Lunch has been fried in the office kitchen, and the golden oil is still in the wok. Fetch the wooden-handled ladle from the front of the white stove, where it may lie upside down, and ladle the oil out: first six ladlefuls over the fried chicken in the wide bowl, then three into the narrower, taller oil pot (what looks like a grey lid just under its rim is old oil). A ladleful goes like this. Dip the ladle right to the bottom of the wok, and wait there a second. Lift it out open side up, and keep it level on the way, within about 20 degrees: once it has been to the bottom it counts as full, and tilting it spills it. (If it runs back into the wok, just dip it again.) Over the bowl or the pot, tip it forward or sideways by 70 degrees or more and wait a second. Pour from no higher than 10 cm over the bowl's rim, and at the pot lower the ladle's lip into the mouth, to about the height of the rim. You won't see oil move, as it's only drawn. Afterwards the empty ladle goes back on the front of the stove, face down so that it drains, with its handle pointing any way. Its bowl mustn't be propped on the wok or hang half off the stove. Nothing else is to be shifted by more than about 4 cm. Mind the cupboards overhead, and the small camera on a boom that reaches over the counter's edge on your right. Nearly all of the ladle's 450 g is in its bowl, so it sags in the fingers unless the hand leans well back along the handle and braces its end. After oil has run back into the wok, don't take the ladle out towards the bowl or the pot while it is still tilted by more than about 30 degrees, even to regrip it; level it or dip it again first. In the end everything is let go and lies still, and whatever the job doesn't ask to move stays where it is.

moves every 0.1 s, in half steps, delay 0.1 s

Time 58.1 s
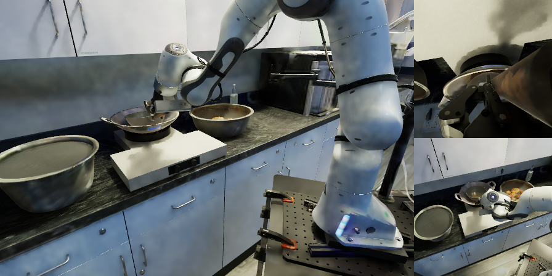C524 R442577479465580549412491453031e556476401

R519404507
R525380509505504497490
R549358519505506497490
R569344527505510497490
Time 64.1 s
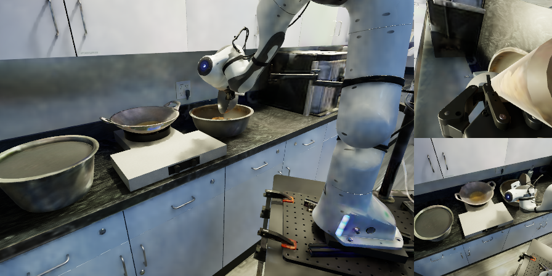C524 R535557527546541579485591461031e572469401

R503496497
R503500497
R503502495
R505502495
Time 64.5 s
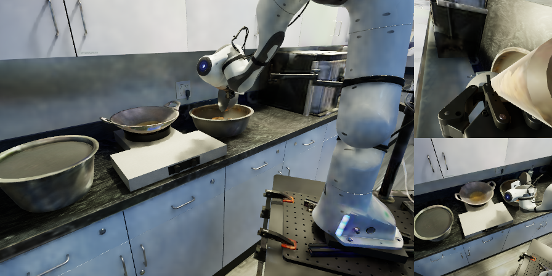C524 R535557527546540579484591463031e572469401

R505502495
R498496491498500508490
R493490488498502514490
R477478477497506526490
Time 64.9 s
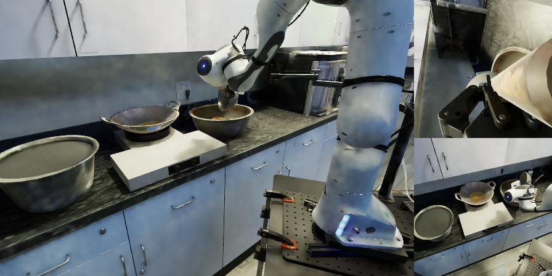C524 R535556527546540579483592464031e573469400

R461472467494508538490
R441468457492508547490
R425464455491506551490
R431470463493504544490
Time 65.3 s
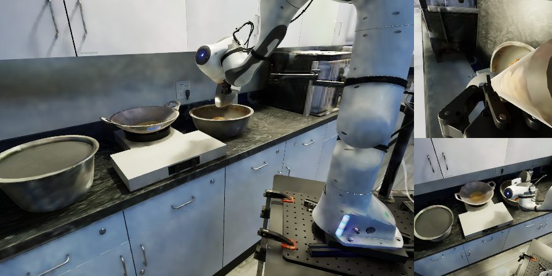C524 R529551522542549577464586464031e576467396

R424472465491502541490
R417478463492500539490
R408478463491500541490
R401478461491498541490
